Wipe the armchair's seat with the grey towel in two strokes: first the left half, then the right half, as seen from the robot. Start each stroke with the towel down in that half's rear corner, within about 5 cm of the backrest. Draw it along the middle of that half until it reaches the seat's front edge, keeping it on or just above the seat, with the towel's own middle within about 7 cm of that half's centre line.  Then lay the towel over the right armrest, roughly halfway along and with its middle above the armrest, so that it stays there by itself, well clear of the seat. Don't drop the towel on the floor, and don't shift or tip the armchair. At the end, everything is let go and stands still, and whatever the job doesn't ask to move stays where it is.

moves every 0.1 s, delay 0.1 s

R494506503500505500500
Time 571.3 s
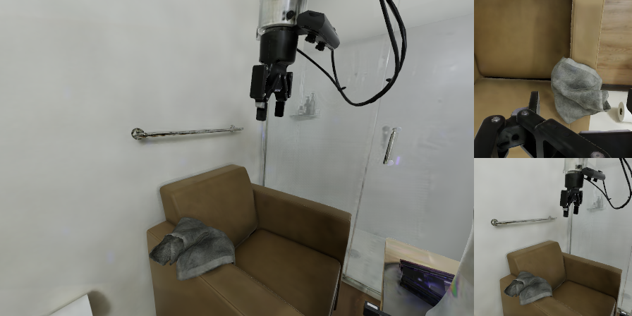C512 R519502352499599517439513422088e624439283

R488513507499509501500
R479523512499516502500
R471530517499521502500
R467535520498525502500
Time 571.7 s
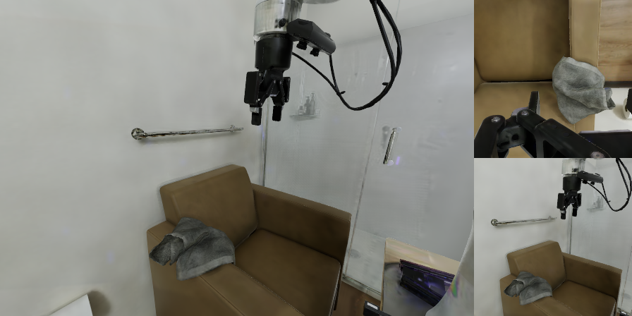C512 R516506353500599516432512428088e621438285

R464536522498526502500
R462535523498527502500
R461533523498527503500
R461532524499527502500
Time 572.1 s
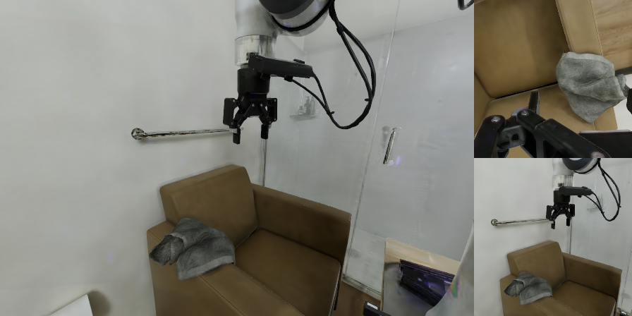C512 R507518358502599514416509447088e611436291

R462532524499527502500
R462532525499527502500
R461532525499527502500
R461533525499527502500
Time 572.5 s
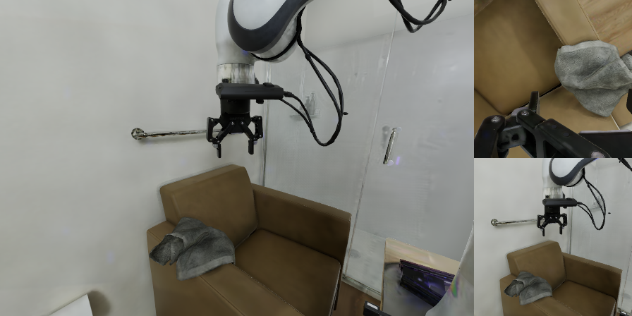C512 R497528363503599511404506471088e599436301

R461533525499527502500
R461533525499527502500
R461533525499527503500
R461533525499527503500
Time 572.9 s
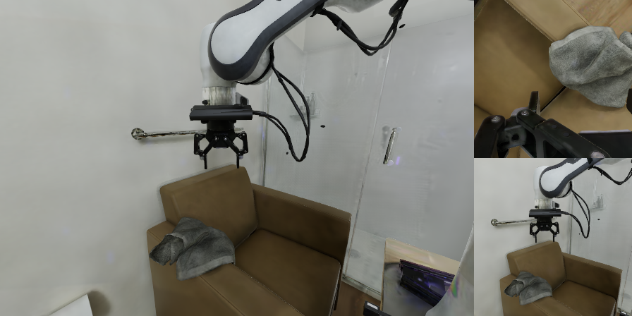C512 R488539369504600508400504498088e589439312

R461533524499527503500
R465530522498527502500
R469527519498527502500
R470529519499526502500
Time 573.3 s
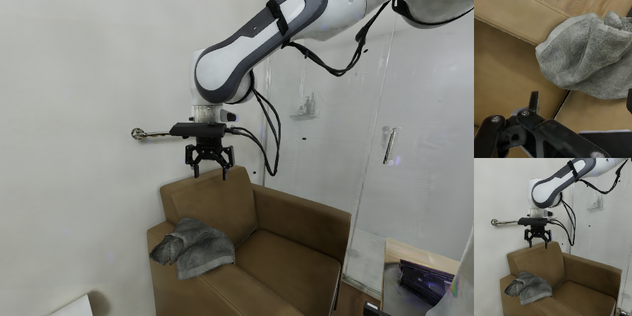C512 R479549374503600505403502525088e579444321

R470533520500524502500
R470545522501524501500
R469556523501524501500
R473555522501522500500
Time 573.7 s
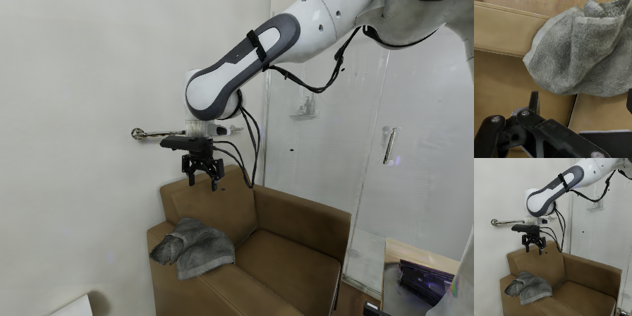C512 R472560378502600503412501548088e571450328

R477550519501519500500
R484531515501513500500
R489514511502508500500
R492501508502504500500
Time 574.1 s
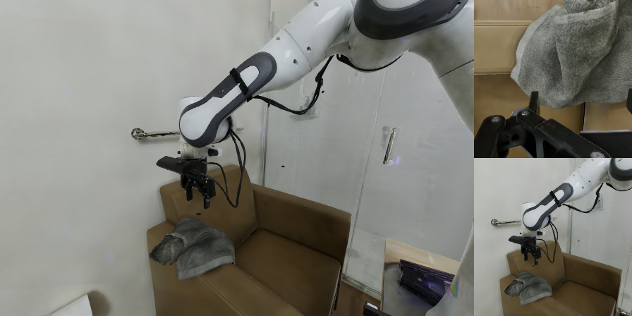C512 R467575382503600502421502562088e563458334

R494496506502503500500
R496496505
R498497504
R500499503
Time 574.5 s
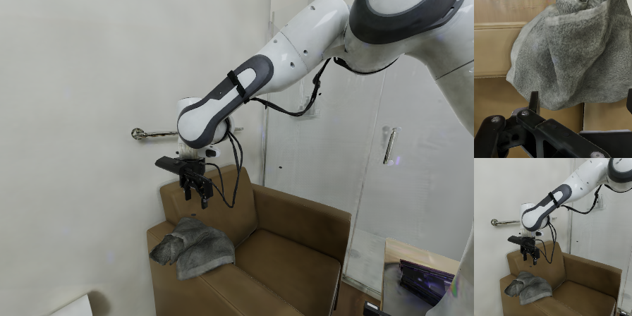C512 R465575383502600502423500564088e562459335

R501500502
hold
hold
hold
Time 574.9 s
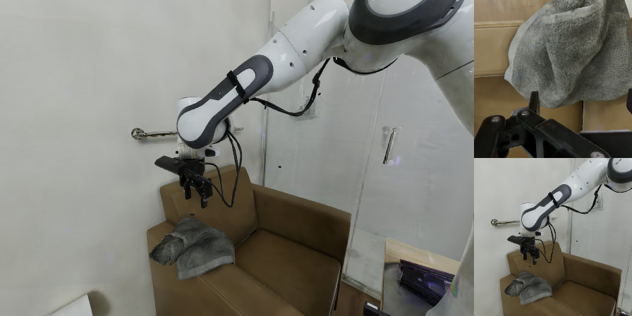C512 R465575384503600503423500564088e562460334

hold
hold
hold
R502514502502500499500
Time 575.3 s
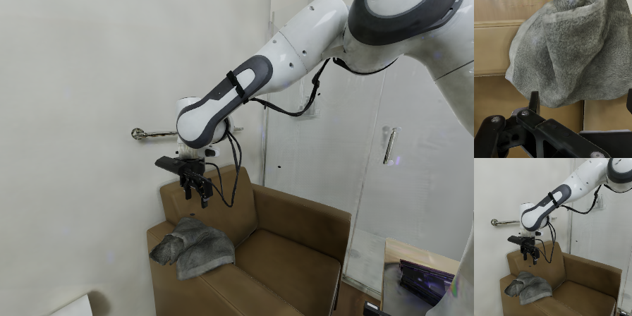C512 R465575384503600503424500564088e562460335

R503528505504501497500
R505546508506503495500
R503558510508503495500
R500559511508503496500
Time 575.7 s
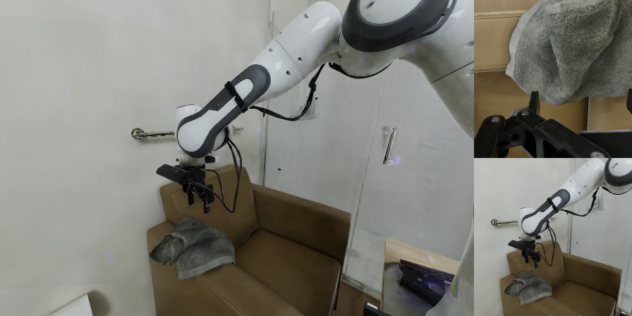C512 R468582385509599507425502566088e559463335

R498556511507503497500
R497547510505502499500
R497540510503501501500
R497535510
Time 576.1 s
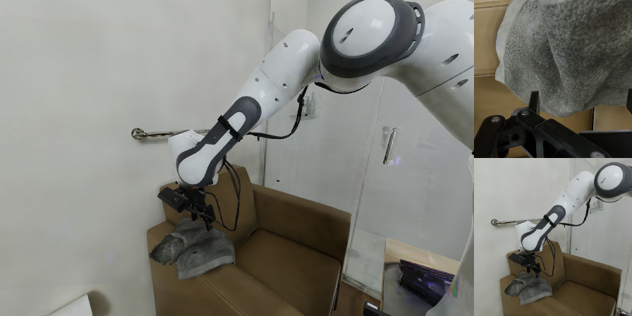C512 R470599387515598513427502568088e552471336

R498533509501500503500
R497522507500500503500
R495513504500500503500
R494505502500499503500
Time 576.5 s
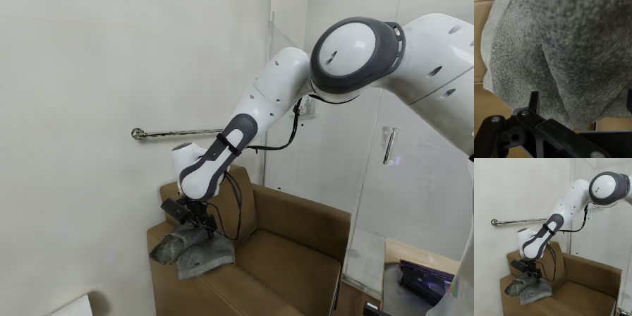C512 R471608390516598513427502569088e549476338

R494501501500499503500
R494502501500499503500
R495502500500499503500
R496502500
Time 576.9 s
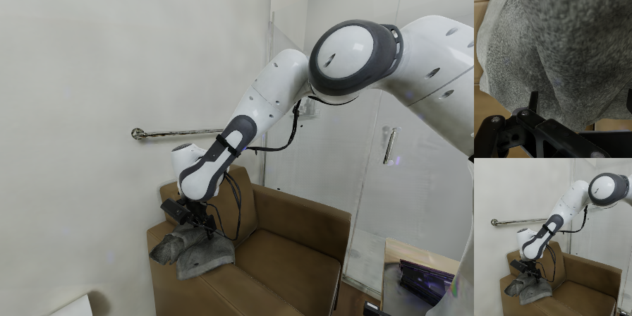C512 R470608390515598514427501568088e549477338

R498502500
hold
hold
hold
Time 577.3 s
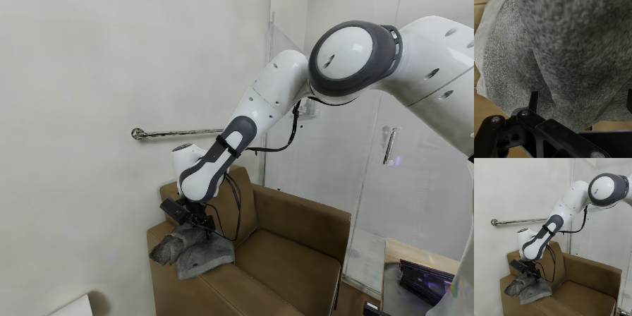C512 R469608390513598514427500568088e549477338

R502501499
R502500499
R502500499
R502500499
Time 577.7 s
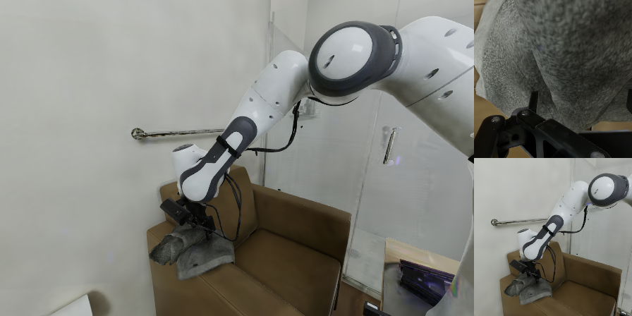C512 R469609390513598514427500568088e549477338

R502499498
R502499498
R502499498
R502499498
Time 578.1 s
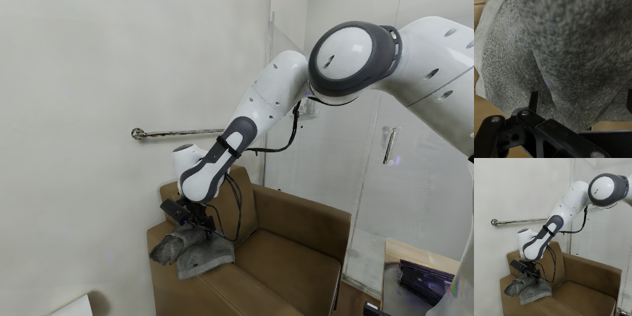C512 R469609390513598514427500568088e549477338

R502499498
R501499498
R501499498
R501499498
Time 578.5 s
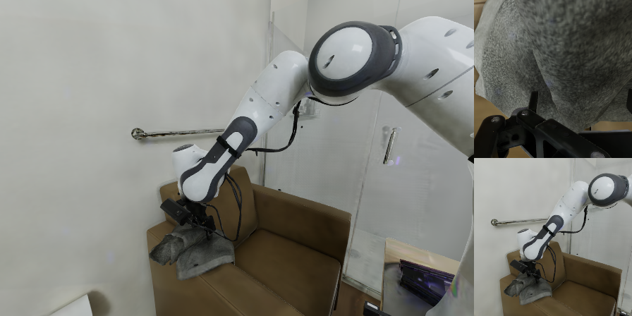C512 R469609390513598514427500568088e549477338

R501499498
R501499498
R501500498
hold
hold
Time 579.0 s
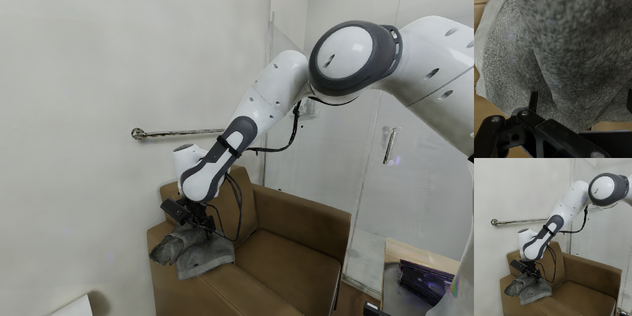C512 R469609390513598514427500568088e549477338

hold
hold
hold
R501500500500500500460
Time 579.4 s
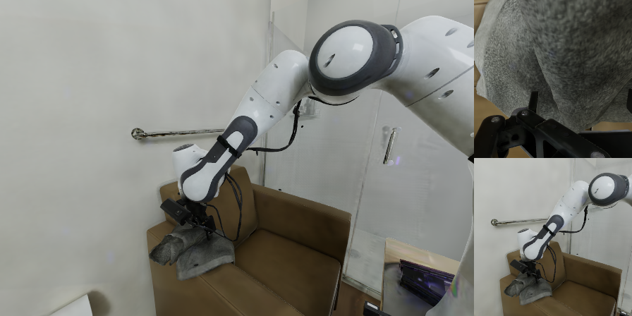C512 R469609390513598514427500568088e549477338

R501500500500500500460
R501501499500500500460
R503504497500500499460
R503506497499500499460
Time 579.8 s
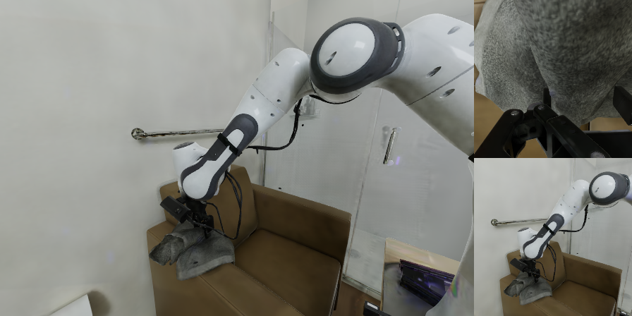C512 R469607390512598514427499568061e550476338

R501508499500500499460
R501508499500500499460
R501508500500501499460
R500508500500501499460
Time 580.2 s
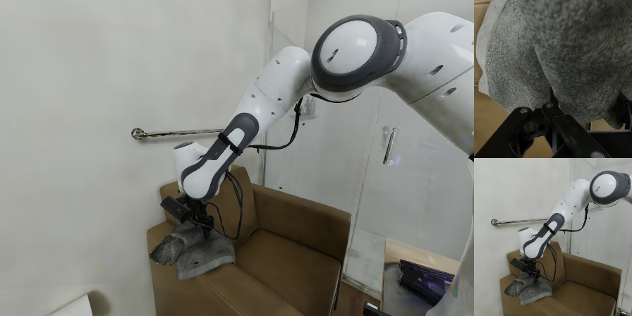C512 R469607390512598514426499568054e550475338

R500507500
R500507500
R500507500
R500507500
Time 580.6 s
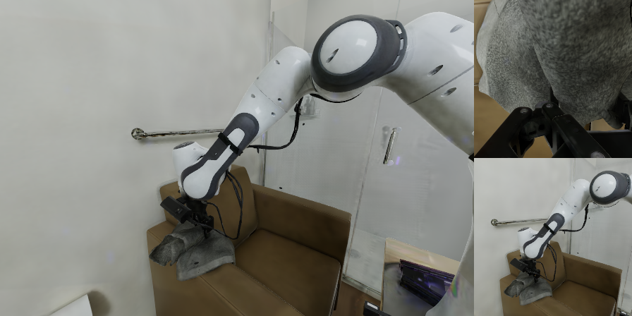C512 R469607390512598514426499568054e550475338

R500493500
R500478501
R501454501
R501432503
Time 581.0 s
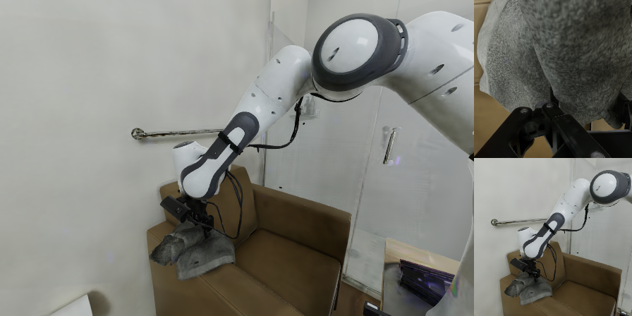C512 R469605390513598514426500568054e551474337

R508420510
R516417517
R533435531
R545454541
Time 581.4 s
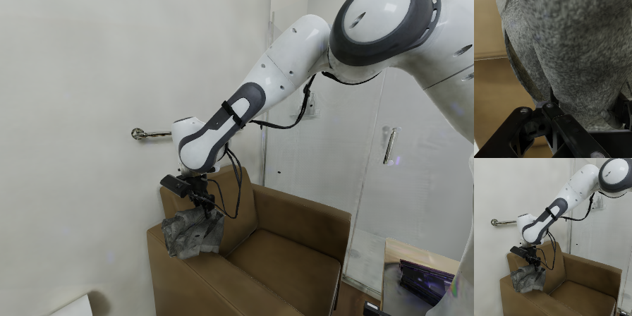C512 R471585393513598515426500568053e557465335

R554476550
R558489555500501501490
R555503555
R550512555501501503490
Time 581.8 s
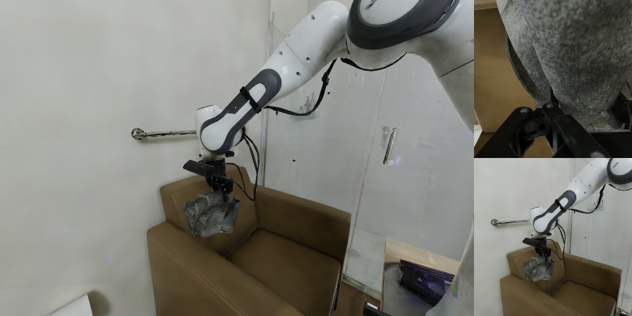C512 R488578407514598514427501568053e565458337

R538530547502501503490
R527545540502501503490
R511561529502501503490
R500572523
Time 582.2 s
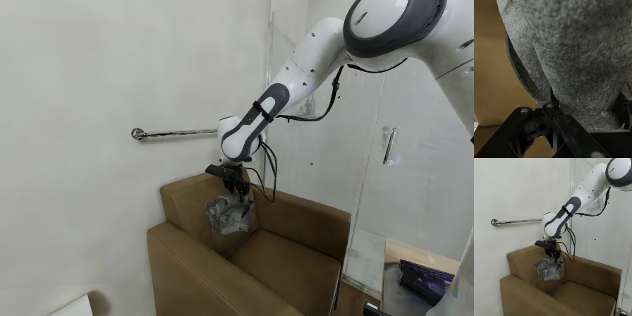C512 R503587419514598513427501569053e568460342

R492578519
R488579519
R486578522503500501490
R484577524504500501490
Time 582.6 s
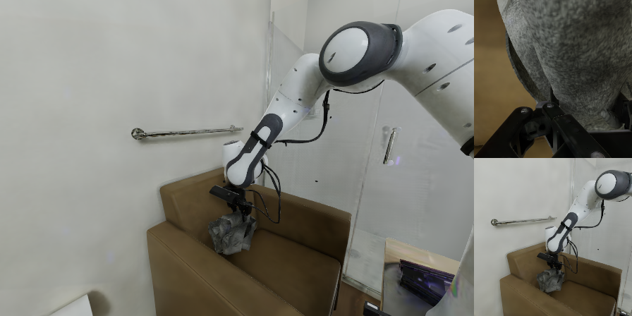C512 R505611419512599511427502568053e562471349

R483577525505501501490
R483577525505501501490
R483568524505501500490
R484558523505501500490
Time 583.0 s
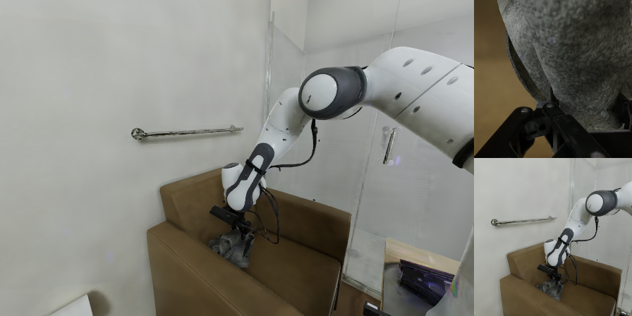C512 R505634420512599510427502568053e556487355

R484546523506501501490
R485539522506502501490
R486525520506502501490
R487513519505502501490
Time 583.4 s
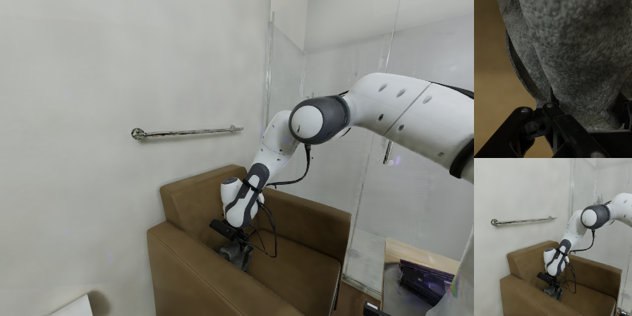C512 R504649421512599510427502568053e554500358

R488505517505501501490
R491505516505501500490
R493506516505502500490
R494506516505502500490
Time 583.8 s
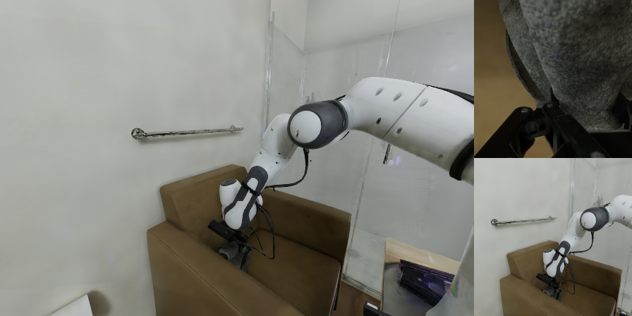C512 R502650422512599511427501568053e553502358

R495506515504501500490
R497506514504501500490
R499506514504501500490
R499506514503501500490
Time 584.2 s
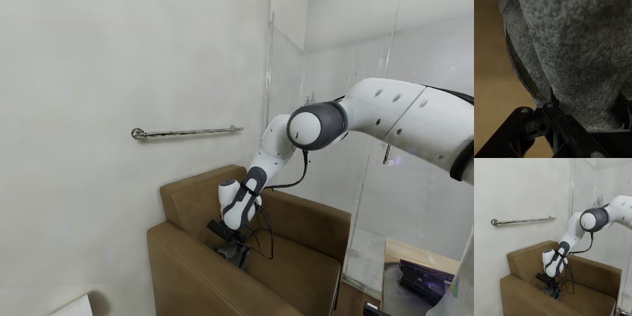C512 R501650423511599512427500568053e552502358

R499506513503501500490
R510505505503501499490
R522504496503500499490
R539503482503500499490
R553501469
R561499459
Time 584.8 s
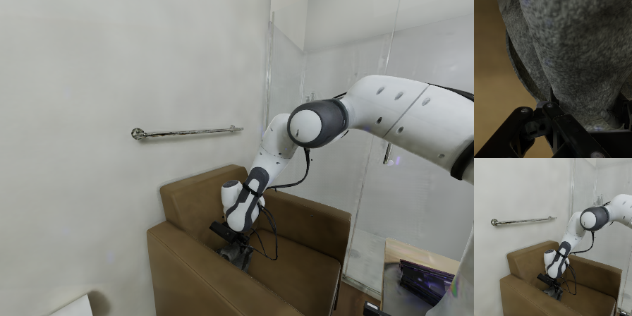C512 R506651421512598513427500568053e552500357

R561495452501501499490
R557487449
R556480451500501498490
R556476453500501497490
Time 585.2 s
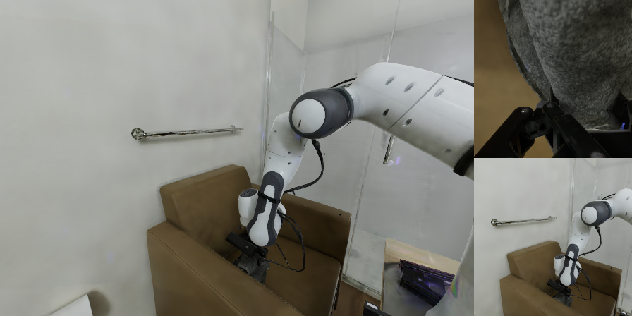C512 R525654407513598512427501569053e552493354

R557474455499501496490
R556475457499500496490
R555476458499500497490
R555477459499500496490
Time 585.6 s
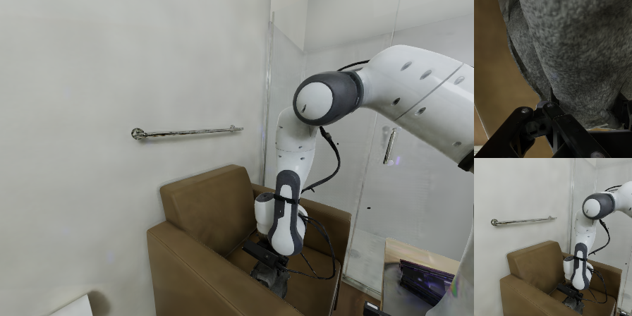C512 R543652393518598509428507569052e552486351

R555478460498500496490
R555480461497500495490
R554481462497500495490
R554482464497500495490
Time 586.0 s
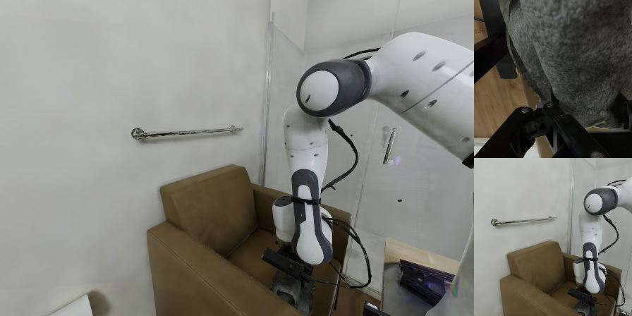C512 R562650379524597504430514570052e553481348

R554483465496499495490
R545483472497498495490
R537482478497498496490
R519472495499497499490
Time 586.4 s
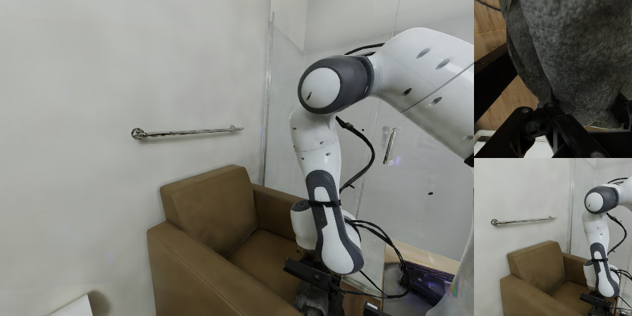C512 R580648367531595498433523571052e554479347

R504462508501497502490
R490443527503497504490
R482428539504497505490
R475430556504497505490
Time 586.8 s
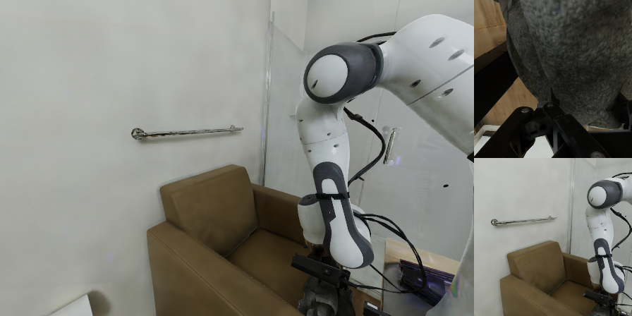C512 R583640369531595499433523570052e557473345

R470436568504497506490
R466456580504497506490
R466473591504498506490
R466487597504498505490
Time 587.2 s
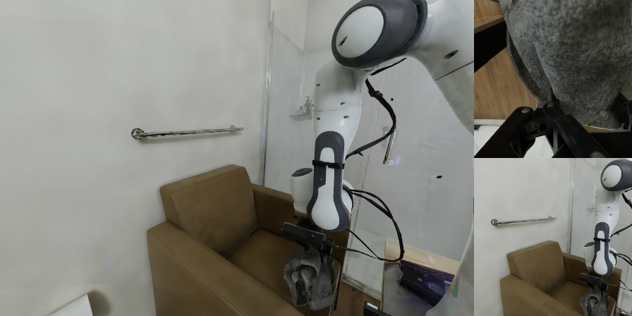C512 R575624387525597504430515570052e568460342

R464496599504498505490
R462501600504498504490
R461505600503498504490
R459507601503498504490
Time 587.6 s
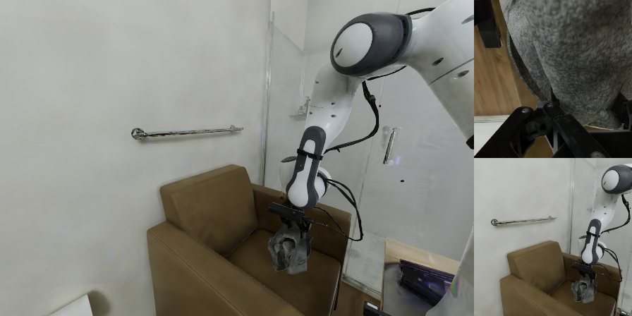C512 R566621414520598510429507570052e573462350

R459507602503498504490
R459507603504498504490
R459507604504498504490
R460515599504498505490
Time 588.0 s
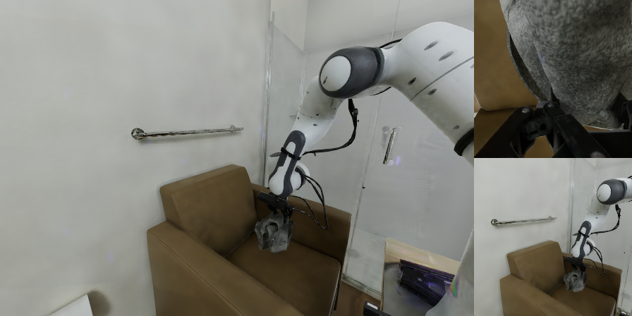C512 R555621442515598514428501570052e573473360

R462523594504498505490
R468540581502499504490
R472554570
R478559554
